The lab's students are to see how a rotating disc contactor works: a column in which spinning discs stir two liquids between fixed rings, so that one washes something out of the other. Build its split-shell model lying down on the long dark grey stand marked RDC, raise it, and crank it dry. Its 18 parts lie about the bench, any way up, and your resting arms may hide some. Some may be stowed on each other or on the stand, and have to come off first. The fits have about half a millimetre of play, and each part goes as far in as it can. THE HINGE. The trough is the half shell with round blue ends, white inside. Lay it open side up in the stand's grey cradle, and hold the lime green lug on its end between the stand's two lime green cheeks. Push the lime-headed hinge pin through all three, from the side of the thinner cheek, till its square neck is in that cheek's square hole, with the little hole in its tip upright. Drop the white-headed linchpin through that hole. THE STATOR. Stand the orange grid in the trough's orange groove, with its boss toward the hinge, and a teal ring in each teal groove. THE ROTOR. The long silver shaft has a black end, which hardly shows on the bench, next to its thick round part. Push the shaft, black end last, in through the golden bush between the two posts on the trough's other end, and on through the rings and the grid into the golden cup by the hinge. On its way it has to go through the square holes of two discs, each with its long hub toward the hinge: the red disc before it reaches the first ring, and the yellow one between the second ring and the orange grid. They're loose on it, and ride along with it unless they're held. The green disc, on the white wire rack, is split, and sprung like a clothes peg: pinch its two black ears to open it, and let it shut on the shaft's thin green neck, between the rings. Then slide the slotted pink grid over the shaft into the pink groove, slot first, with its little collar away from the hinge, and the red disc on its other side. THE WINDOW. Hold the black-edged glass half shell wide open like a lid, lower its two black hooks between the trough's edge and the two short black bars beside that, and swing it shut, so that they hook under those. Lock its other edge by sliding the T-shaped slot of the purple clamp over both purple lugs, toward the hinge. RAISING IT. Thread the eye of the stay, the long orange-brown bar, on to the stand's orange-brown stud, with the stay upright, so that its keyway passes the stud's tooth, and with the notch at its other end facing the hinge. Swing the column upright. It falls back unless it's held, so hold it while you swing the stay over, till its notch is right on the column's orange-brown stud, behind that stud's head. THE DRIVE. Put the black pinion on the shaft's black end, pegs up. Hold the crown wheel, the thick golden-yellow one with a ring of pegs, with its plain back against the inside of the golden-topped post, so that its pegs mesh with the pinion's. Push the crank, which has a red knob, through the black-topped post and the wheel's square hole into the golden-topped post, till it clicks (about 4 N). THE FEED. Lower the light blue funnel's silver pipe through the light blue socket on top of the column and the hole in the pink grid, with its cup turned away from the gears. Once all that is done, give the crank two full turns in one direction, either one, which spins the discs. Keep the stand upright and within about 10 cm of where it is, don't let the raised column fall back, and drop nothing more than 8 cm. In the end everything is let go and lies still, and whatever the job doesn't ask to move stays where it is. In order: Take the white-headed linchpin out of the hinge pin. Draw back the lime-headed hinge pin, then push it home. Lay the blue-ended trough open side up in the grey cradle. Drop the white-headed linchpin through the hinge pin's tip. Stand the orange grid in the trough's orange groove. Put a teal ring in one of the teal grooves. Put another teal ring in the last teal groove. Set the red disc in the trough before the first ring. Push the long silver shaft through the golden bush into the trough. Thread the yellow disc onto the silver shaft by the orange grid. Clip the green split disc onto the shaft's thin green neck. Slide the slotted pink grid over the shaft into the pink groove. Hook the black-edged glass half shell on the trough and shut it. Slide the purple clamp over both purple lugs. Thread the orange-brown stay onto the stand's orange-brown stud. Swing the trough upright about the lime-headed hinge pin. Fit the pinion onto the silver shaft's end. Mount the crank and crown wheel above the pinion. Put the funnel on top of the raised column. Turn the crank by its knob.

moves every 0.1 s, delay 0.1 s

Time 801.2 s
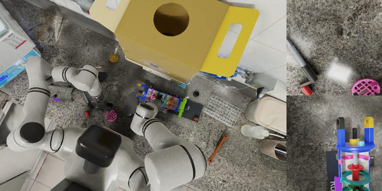C583 R520706267524595522532471590026e518582227 L450720255499594466600500497030e402659292

hold
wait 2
L500510496
L500519493
L500519491
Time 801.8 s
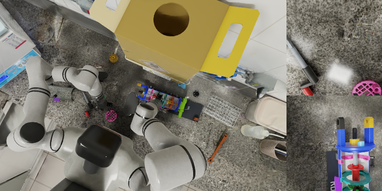C583 R520706267524595522532471590026e518582227 L449722255498594467600501498030e402659292

L501510494
L501509495
L501510495
L500510495
